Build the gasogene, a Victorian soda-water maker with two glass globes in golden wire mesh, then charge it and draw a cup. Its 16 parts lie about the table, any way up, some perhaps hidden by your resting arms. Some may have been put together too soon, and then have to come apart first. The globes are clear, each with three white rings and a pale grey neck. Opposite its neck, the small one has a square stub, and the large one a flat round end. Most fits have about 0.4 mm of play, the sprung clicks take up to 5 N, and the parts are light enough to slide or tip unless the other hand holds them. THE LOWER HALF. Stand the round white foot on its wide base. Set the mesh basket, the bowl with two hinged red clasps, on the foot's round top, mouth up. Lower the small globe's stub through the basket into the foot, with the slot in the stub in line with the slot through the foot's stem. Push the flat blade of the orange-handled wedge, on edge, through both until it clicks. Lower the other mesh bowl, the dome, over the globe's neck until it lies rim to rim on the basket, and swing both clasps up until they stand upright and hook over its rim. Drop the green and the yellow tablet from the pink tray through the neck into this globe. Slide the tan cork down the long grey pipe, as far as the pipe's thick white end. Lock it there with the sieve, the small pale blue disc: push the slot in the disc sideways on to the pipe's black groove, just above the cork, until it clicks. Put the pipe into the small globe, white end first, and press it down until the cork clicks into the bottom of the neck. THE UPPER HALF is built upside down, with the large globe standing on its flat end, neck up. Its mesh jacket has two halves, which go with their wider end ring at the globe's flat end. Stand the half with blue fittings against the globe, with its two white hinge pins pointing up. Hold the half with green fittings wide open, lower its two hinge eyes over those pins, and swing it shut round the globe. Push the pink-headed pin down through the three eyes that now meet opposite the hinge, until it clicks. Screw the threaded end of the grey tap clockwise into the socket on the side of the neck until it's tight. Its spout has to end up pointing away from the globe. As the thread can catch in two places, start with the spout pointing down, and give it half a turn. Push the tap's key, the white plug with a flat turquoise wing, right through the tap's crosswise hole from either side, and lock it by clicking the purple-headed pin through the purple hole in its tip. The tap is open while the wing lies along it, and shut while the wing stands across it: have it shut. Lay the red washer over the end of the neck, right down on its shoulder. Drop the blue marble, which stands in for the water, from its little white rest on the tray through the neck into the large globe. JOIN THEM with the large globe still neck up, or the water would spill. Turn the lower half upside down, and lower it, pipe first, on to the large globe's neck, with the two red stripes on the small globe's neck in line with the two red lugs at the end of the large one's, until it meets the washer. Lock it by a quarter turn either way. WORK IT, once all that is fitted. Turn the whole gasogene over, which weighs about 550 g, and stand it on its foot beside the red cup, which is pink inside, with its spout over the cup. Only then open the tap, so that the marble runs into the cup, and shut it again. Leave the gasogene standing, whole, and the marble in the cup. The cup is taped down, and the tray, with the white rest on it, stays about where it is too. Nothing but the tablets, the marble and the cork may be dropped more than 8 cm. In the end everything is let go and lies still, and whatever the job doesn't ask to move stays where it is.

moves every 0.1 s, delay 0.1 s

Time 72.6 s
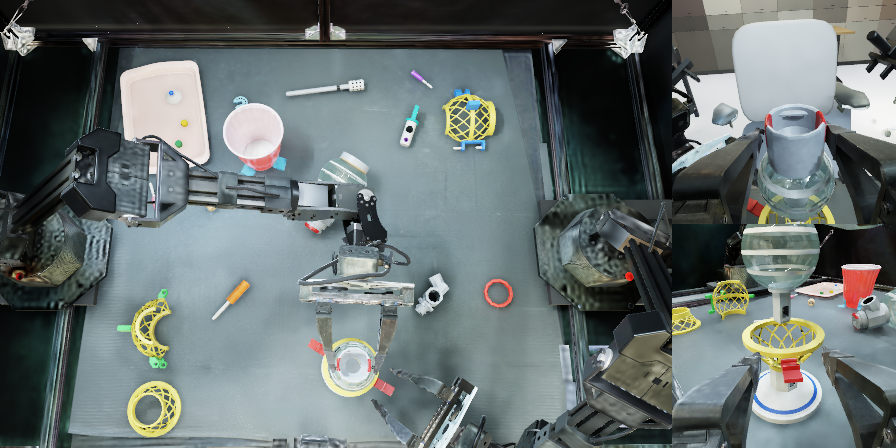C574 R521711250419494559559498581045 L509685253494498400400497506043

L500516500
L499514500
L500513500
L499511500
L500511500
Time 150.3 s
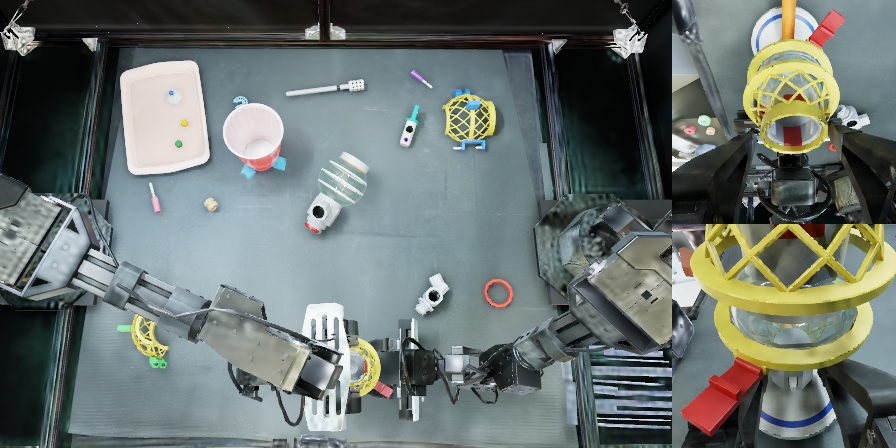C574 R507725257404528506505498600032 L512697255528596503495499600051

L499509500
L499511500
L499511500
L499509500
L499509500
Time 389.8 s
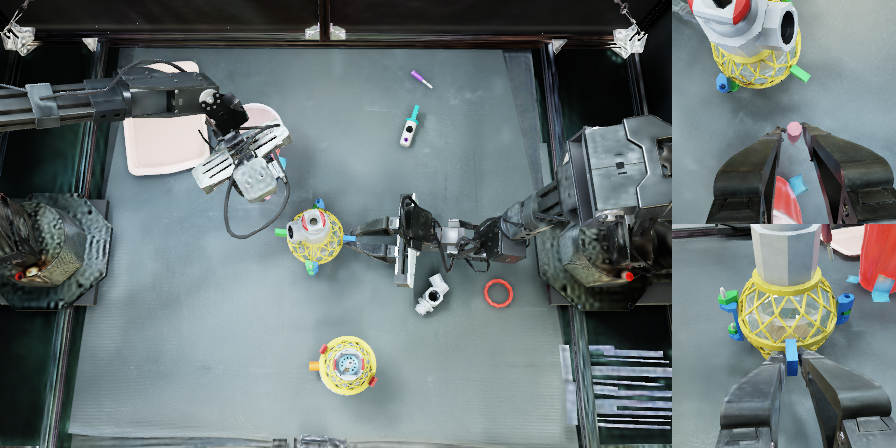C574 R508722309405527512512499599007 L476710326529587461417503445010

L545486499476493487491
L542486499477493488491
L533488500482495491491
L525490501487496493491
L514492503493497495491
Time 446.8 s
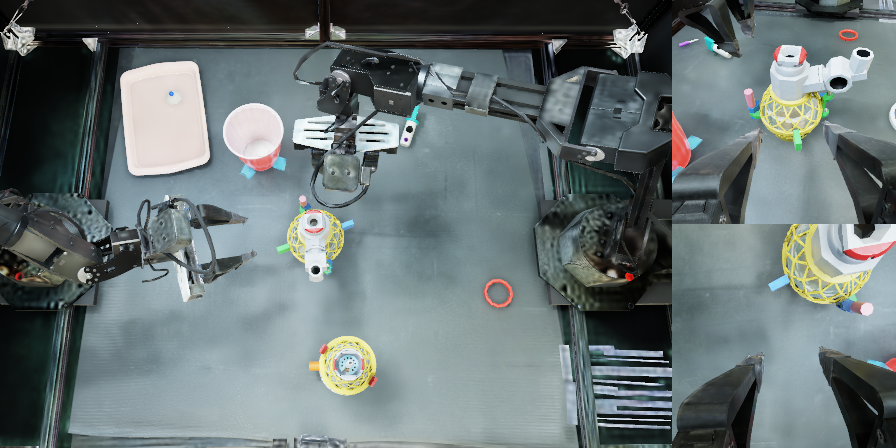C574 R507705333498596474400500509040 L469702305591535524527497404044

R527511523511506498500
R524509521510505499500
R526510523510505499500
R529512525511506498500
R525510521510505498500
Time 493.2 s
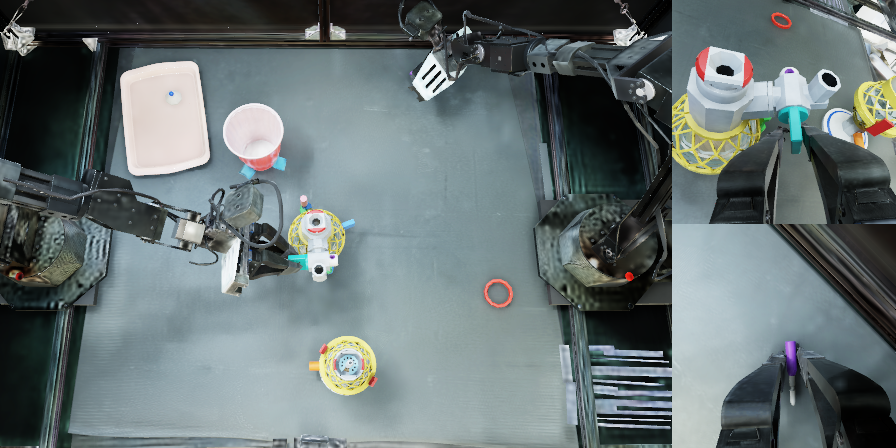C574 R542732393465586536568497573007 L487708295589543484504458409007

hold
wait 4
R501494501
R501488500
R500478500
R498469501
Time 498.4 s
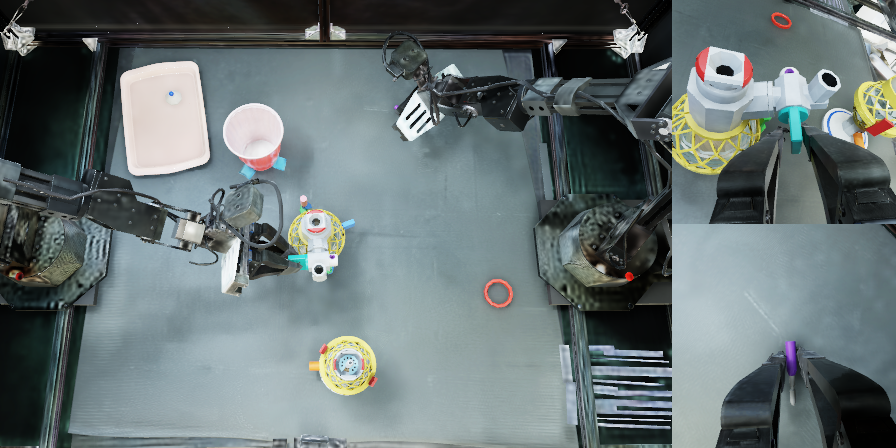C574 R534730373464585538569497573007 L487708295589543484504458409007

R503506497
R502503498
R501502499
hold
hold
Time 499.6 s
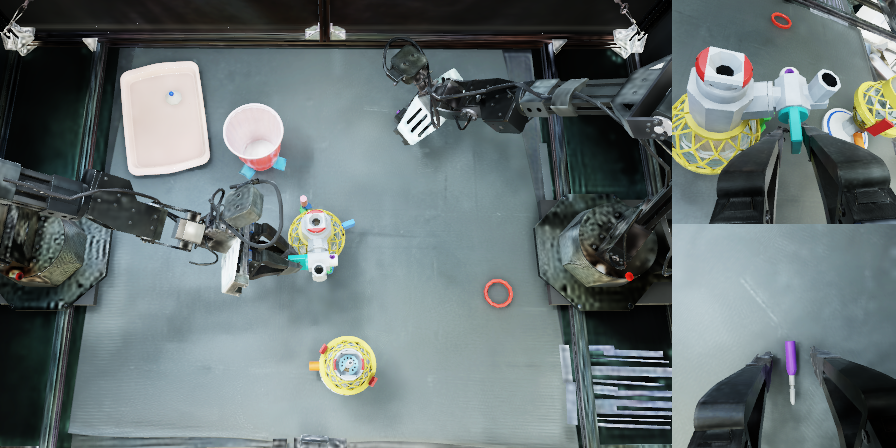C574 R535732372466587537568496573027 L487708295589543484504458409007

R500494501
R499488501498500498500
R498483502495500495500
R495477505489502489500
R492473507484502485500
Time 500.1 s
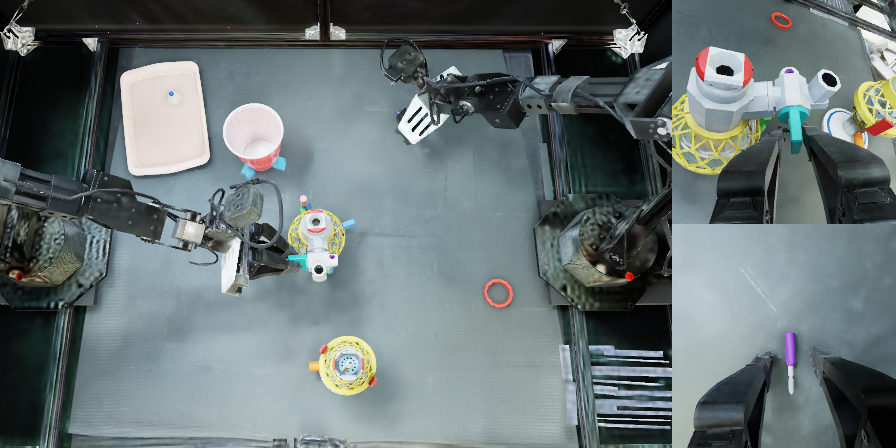C574 R536729371474592530567495574027 L487708295589543484504458409007

R493474507480502481500
R494477507477502478500
R496478508477502477500
R496478508478502478500
R497481507484502484500
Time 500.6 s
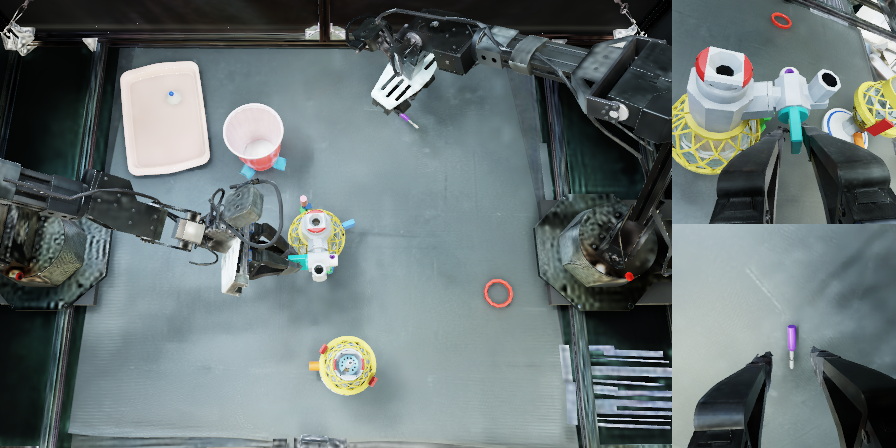C574 R533721373508600497566497575027 L487708295589543484504458409007

R498484506489501489500
R498488506495501495500
R498490506
R498492506
R498493506
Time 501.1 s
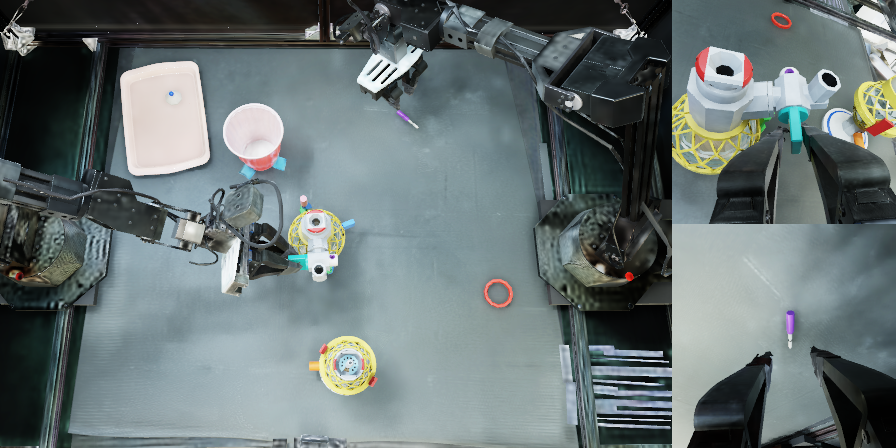C574 R533718373519597487566497575027 L487708295589543484504458409007

R498494505
R499493505
R499494505
R499496503
R499496502
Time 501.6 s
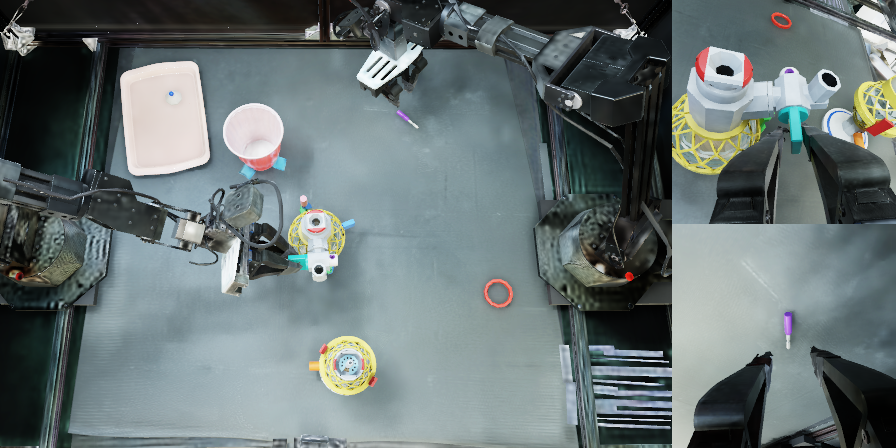C574 R532718374518597487567497574027 L487708295589543484504458409007

R500498500
R499498500
R499498500
R499498500
R500498500
hold
R500498500
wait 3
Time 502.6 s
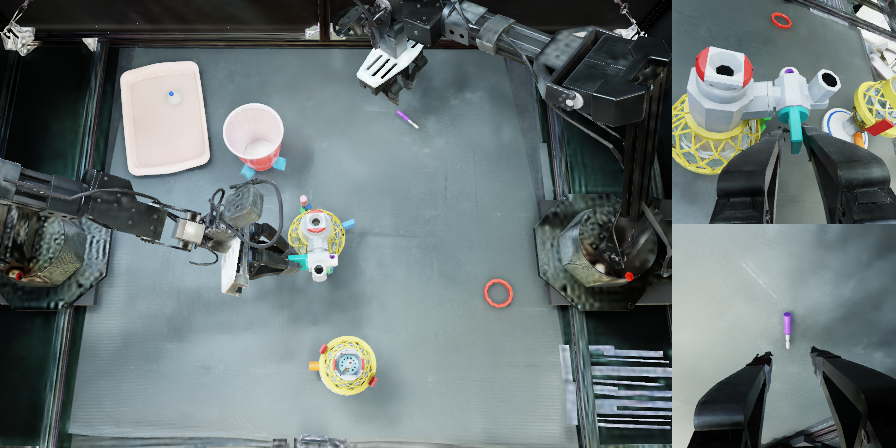C574 R532717374518598488567497574027 L487708295589543484504458409007

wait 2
R500504500497500497500
R500509500494500494500
R500510500495500494500
R500510500497500496500
R501510500
R501512499
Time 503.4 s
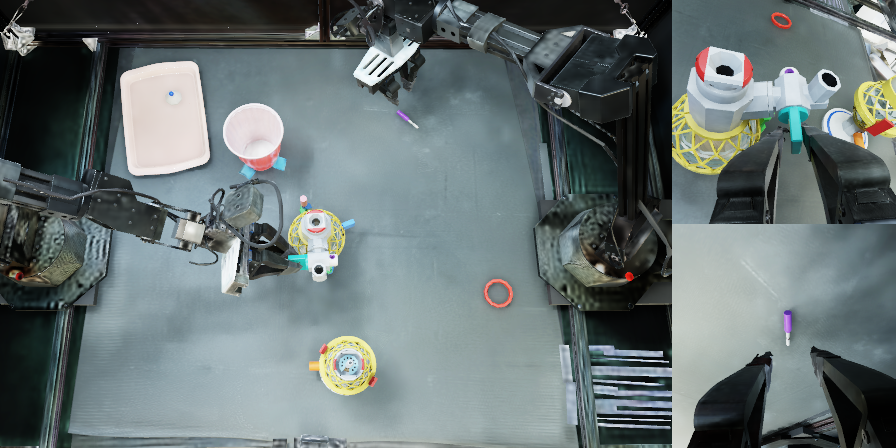C574 R532717375522596484567497574027 L487708295589543484504458409007

R503519498
R505525495
R507529494
R507527494498500498500
R506523494498500498500
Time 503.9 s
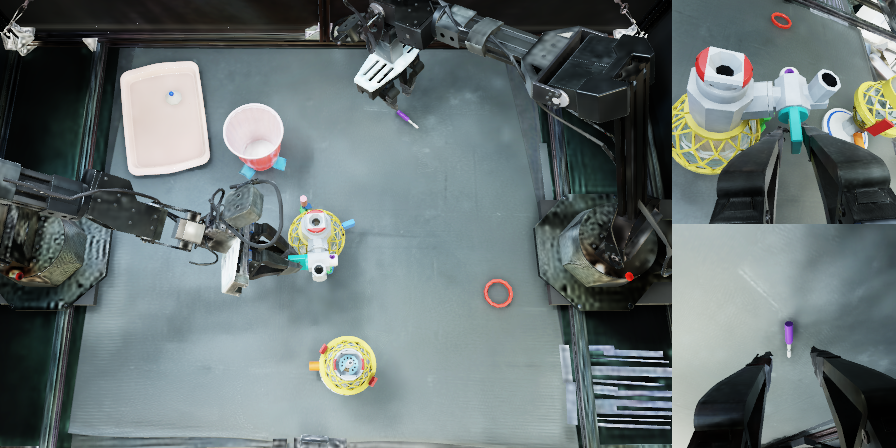C574 R532723374521597485567497574027 L487708295589543484504458409007

R506521494498500498500
R506519495498500498500
R505518495498500498500
R505516495498500497500
R506516494498500497500
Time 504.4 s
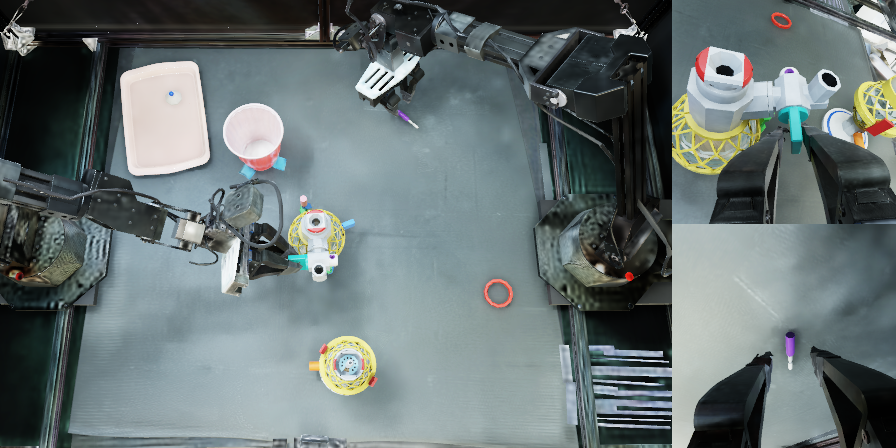C574 R533727374521597485567497574027 L487708295589543484504458409007

R506517495498500497500
R505515495498500498500
R505514495498500498500
R505513495498500498500
R505512496498500498500
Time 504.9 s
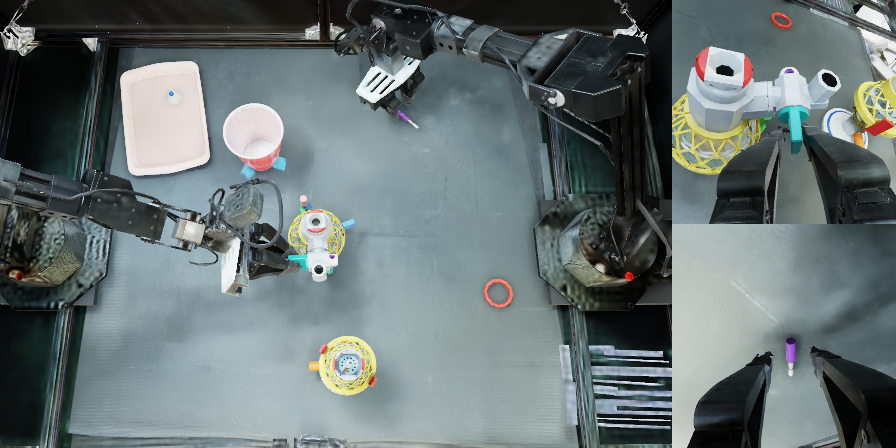C574 R533729373521597485567497574027 L487708295589543484504458409007

R505511496498500498500
R504510495498499497500
R504510496498500497500
R504510496498500498500
R504509496
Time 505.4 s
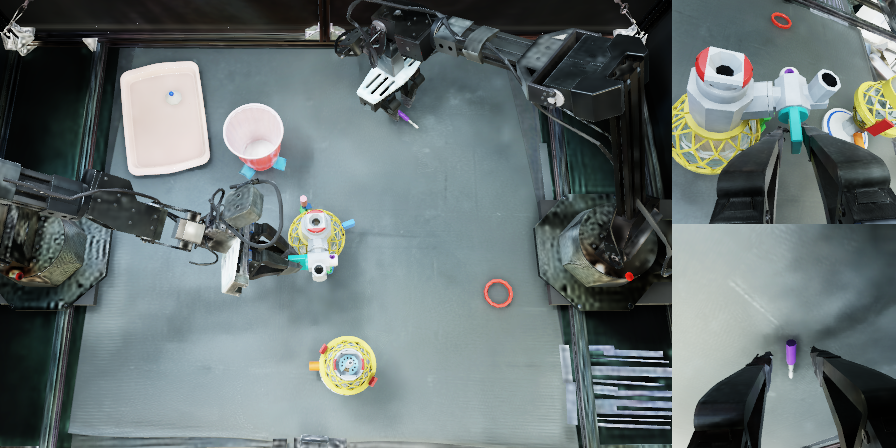C574 R534730373521596484567497574027 L487708295589543484504458409007

R503507497
R502504498
R502503499
R501502499
R501502499
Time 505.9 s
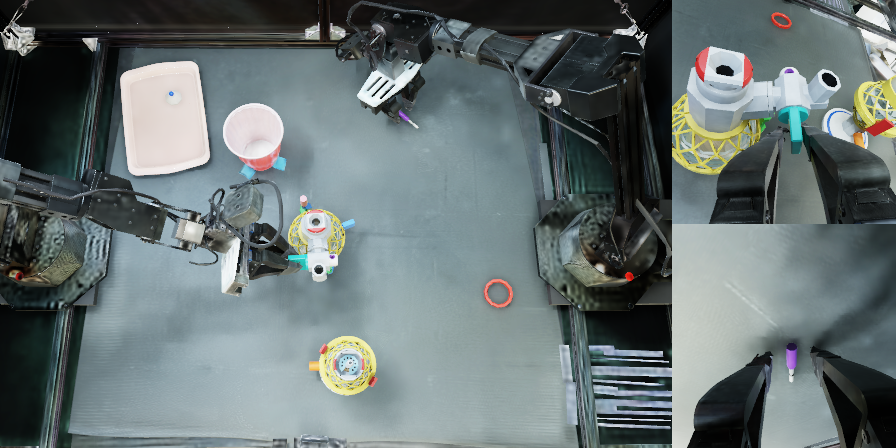C574 R534731373522596483567497574027 L487708295589543484504458409007

R501502499
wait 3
R500500500500500500473
R500500500500500500473
R502501501500500499485
R503501502500500499494
R503501502500500499494
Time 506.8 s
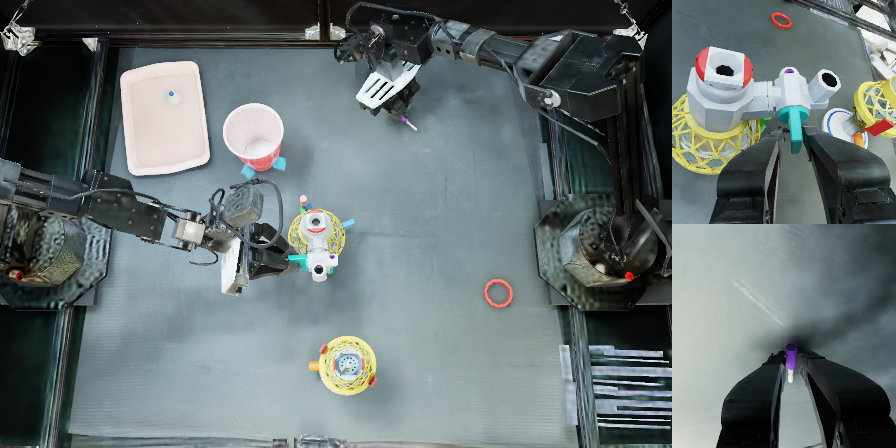C574 R534731372522596483567498574007 L487708295589543484504458409007

R503501502500500499494
R503501502
R503501502
R503501502
R503501502
R503501502
R503501502
R503501502
R503501502
R503501502
R503501502
R503501502
R503501502
R503501502
R503501502
R503501502
R502494502
R502489501
R500479501
R497470502
R493466503502500503494
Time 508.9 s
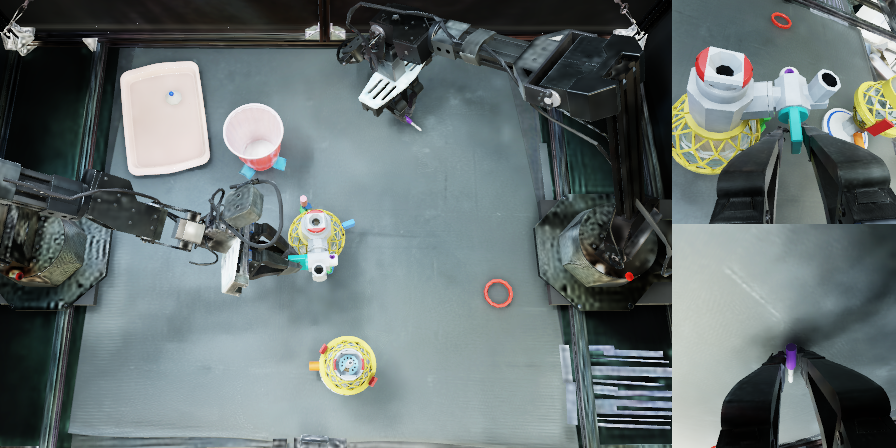C574 R536730371526595481566497575007 L487708295589543484504458409007

R491465504503500505494
R491473505503501505494
R492480505503501504494
R492484504502500504494
R493485505503500504494
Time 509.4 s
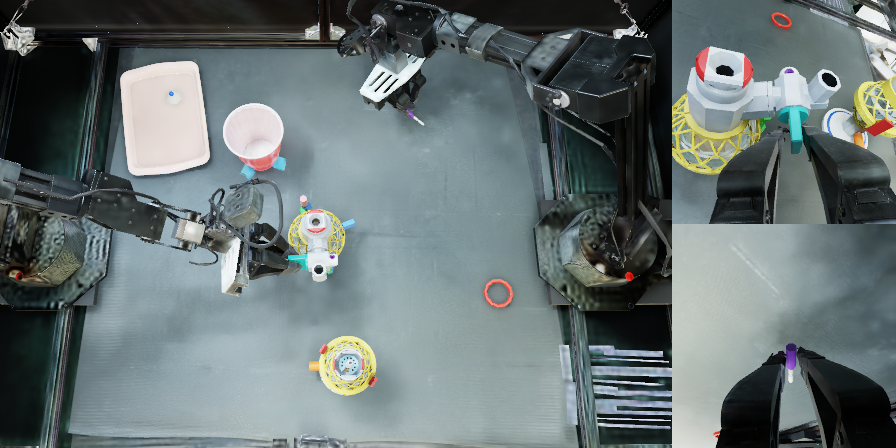C574 R536724371525595481566497575007 L487708295589543484504458409007

R492485504503500504494
R492485504503500504494
R494489504502501503494
R496493502
R498497501
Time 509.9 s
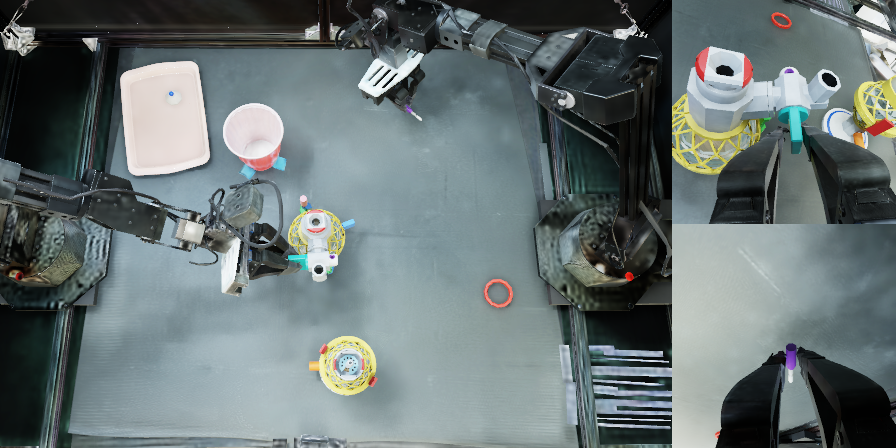C574 R534721372522596483566498575007 L487708295589543484504458409007

hold
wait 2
R495497501503500502494
R490494503507499505494
R478487505514499511494
R470484504520498515494
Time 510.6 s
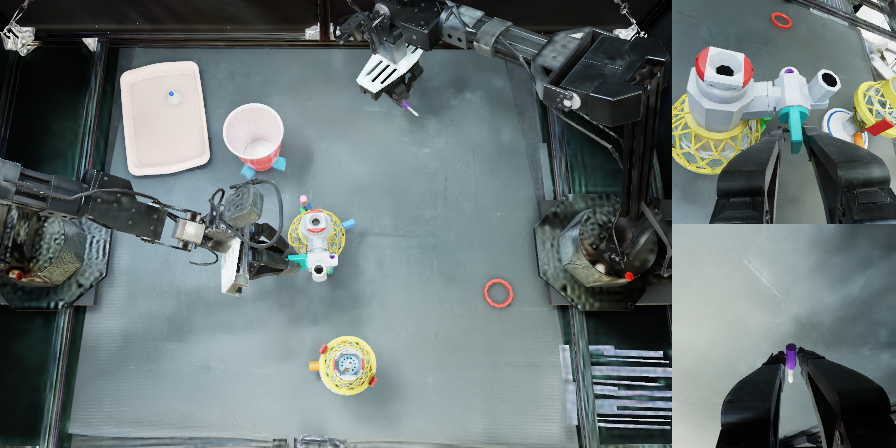C574 R531718374515598491568497573007 L487708295589543484504458409007

R462480500522497519494
R458477497523496521494
R458476492522495522494
R460475489521495523494
R461474482518493524494
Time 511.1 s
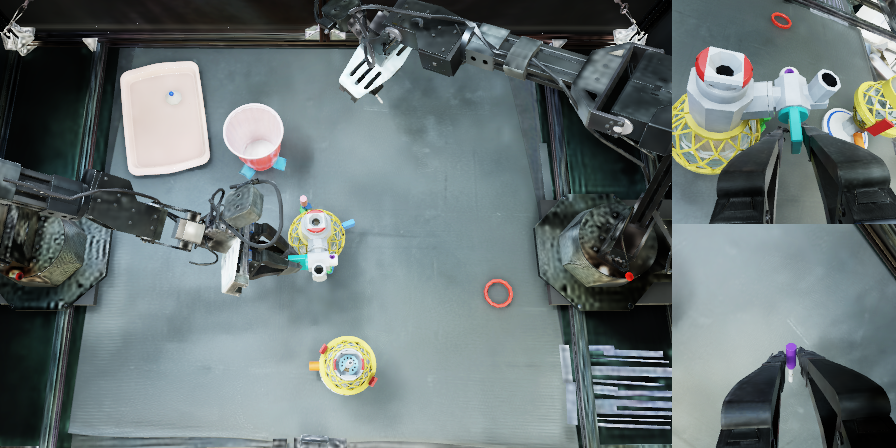C574 R515706374485596522567494574007 L487708295589543484504458409007

R463475477516492524494
R467475471513491524494
R470477466511490524494
R474479460509489523494
R478481456507488522494
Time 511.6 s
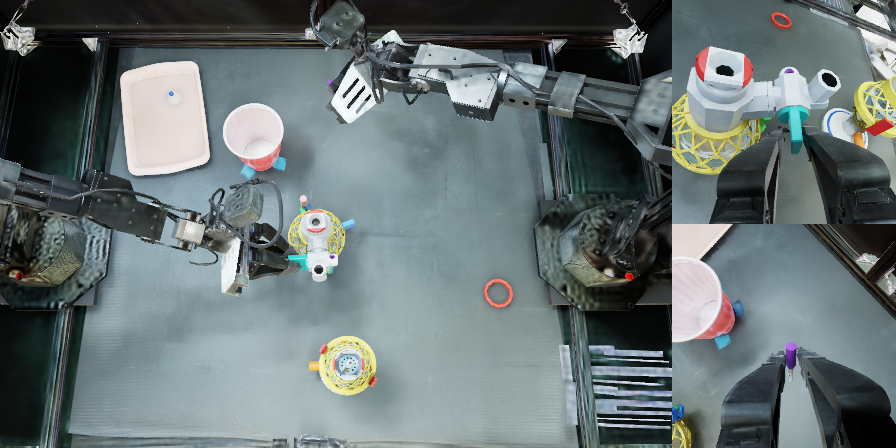C574 R500691362444573538559504581007 L487708295589543484504458409007

R484476417503478532494
R489476400502474536494
R494483408498476530494
R503499430495480518494
R510512445496483509494
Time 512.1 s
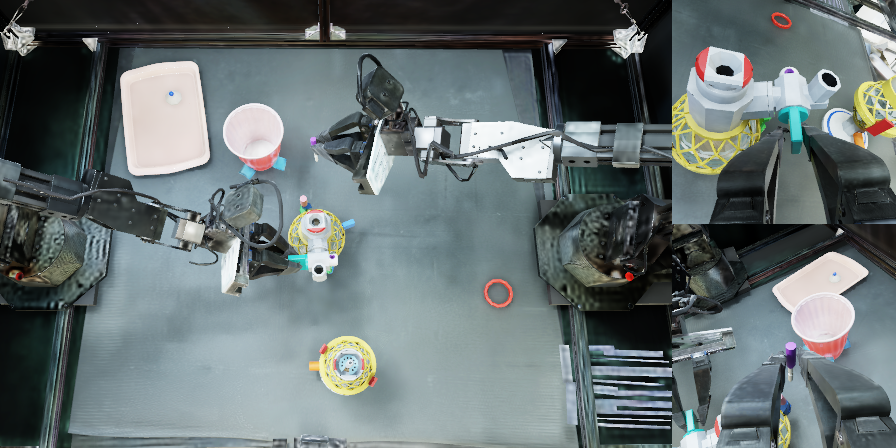C574 R496678329409538517527524593007 L487708295589543484504458409007

R514520449496484505494
R516523448495485504494
R517527452494486502494
R518530454493487501494
R510529462494489499494
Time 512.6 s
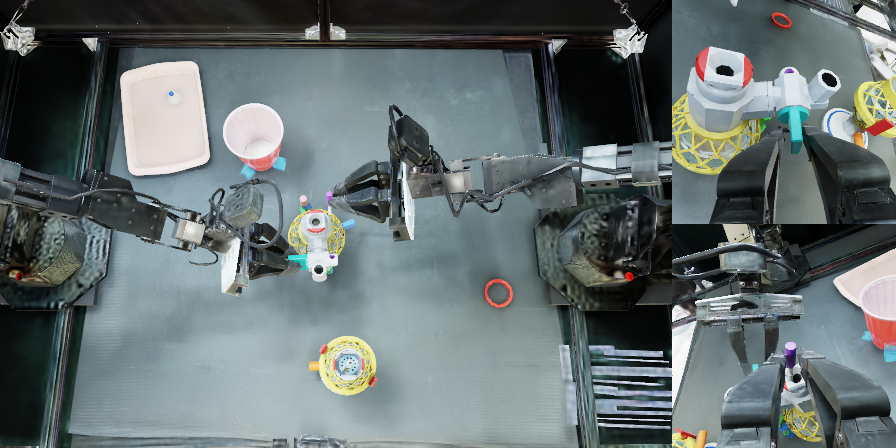C574 R501682312404529498507531595007 L487708295589543484504458409007

R503527469495491498494
R497527480496494497494
R494524487498497496494
R496521492498498496494
R498516494499498497494
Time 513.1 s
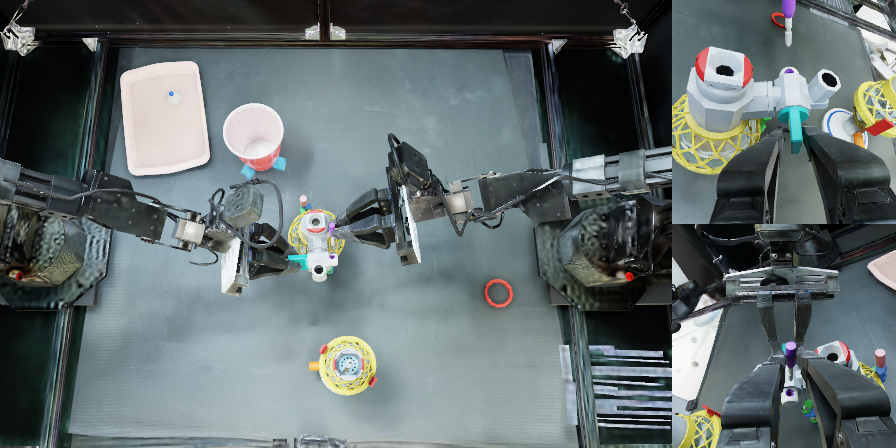C574 R502687303405528488499536593007 L487708295589543484504458409007

R499513495
R499513496
R499513496
R498513496
R499510497
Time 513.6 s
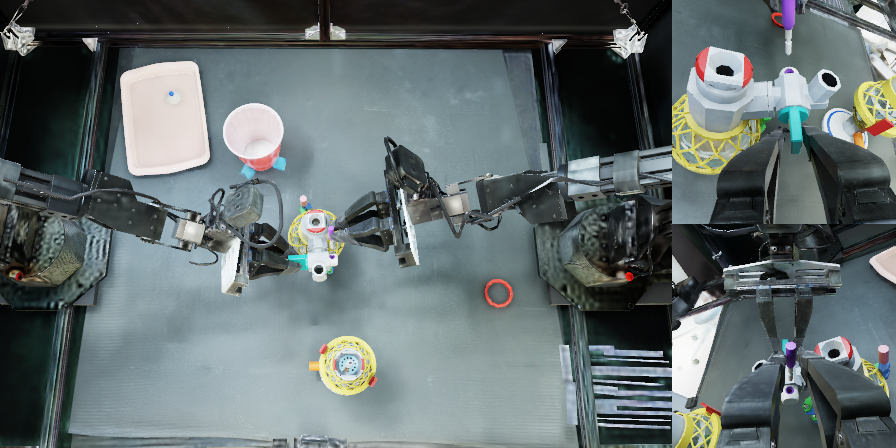C574 R501689303405529487499536593007 L487708295589543484504458409007

R500505497
R500503498
hold
hold
hold
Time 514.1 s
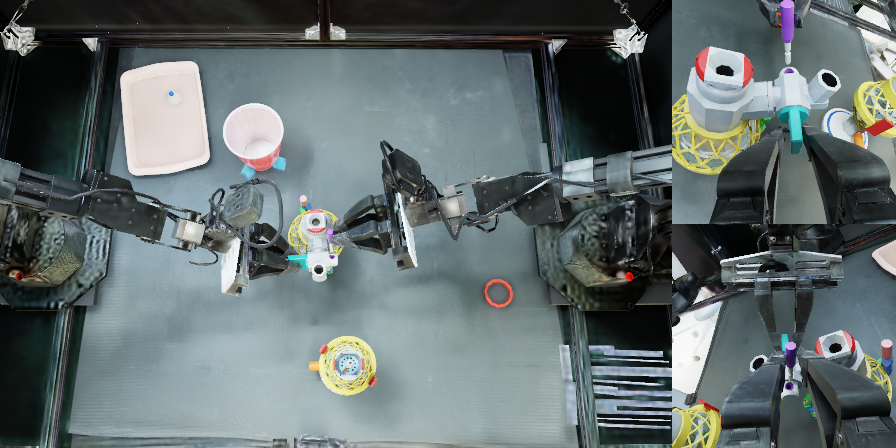C574 R501690302405530487498537593007 L487708295589543484504458409007

hold
R501503498
R501504497
R502505497
R502504498
R503505499
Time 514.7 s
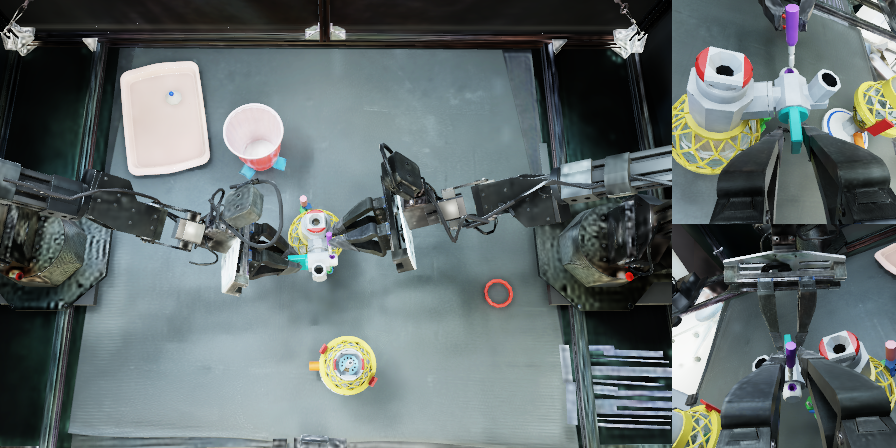C574 R501690302405529486498537593007 L487708295589543484504458409007

R503505500
R503505500
R503505500
R503504500
R502502500
hold
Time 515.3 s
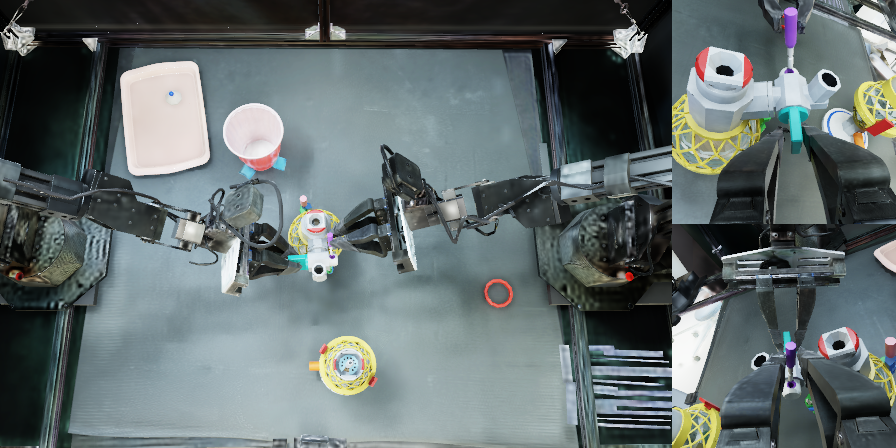C574 R501691301405529487498537593007 L487708295589543484504458409007

hold
hold
R500501500500501502494
R500501501500502503494
hold
hold
